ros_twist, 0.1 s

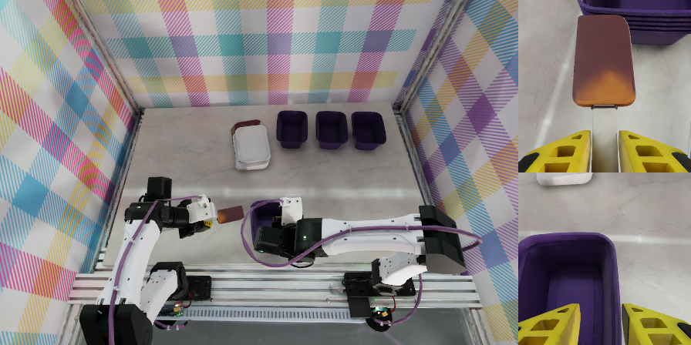R 159 -29 154, 70 7 -71, 7 -100 -3, 28. L 175 206 136, 25 -59 -77, -97 -22 -14, 16. Camera -159 26 947, 52 2 -85, -1 -100 -4

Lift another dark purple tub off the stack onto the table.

right_twist: {linear: {x: 0.000, y: 0.000, z: 0.000}, angular: {x: -0.01, y: 0.03, z: -0.01}}
right_gripper: {position: 0.027}
left_twist: {linear: {x: 0.000, y: 0.000, z: 0.000}, angular: {x: 0.00, y: 0.00, z: 0.00}}
left_gripper: {position: 0.000}
